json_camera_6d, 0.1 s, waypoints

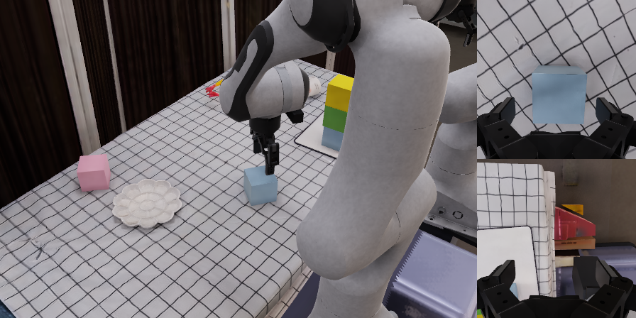R 583 -331 1286, -1 79 62, 78 39 -49, 85. L 63 5 1173, 0 79 62, 29 59 -75, 85. Camera 840, 0 -79 -62
{"right": {"position": [0.583, -0.331, 1.286], "rotation": [0.631, -0.476, 0.613, 0.776, 0.392, -0.494], "gripper": 0.085}, "left": {"position": [0.063, 0.005, 1.173], "rotation": [0.956, -0.184, 0.227, 0.292, 0.588, -0.754], "gripper": 0.085}}

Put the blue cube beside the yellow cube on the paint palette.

{"right": {"position": [0.582, -0.331, 1.286], "rotation": [0.630, -0.475, 0.614, 0.776, 0.391, -0.494], "gripper": 0.085}, "left": {"position": [0.059, 0.012, 1.173], "rotation": [0.959, -0.180, 0.220, 0.284, 0.594, -0.752], "gripper": 0.085}}
